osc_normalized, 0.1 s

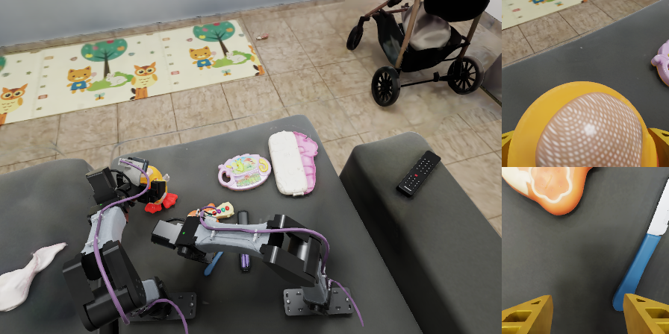R 147 122 76, 21 7 -98, -26 -96 -12, 47. L 358 286 148, 78 -29 -55, -32 -95 4, 83. Camera -109 -17 935, 54 -3 -84, -3 -100 1

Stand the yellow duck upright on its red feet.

[-0.018, 0.000, -0.007, -0.006, -0.001, -0.063, 0.01, 0.002, 0.001, 0.000, 0.000, 0.000, 0.000, 0.09]
